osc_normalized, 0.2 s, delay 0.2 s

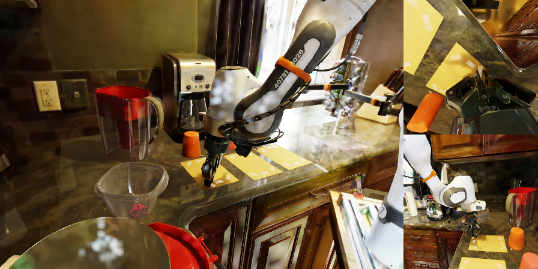R 505 11 18, 13 -1 -99, 0 100 -1, 13. Camera 326 593 416, 31 -87 -37, -94 -35 4

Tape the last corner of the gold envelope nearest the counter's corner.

[-0.003, 0.000, 0.001, 0.000, 0.000, 0.000, 1.00]
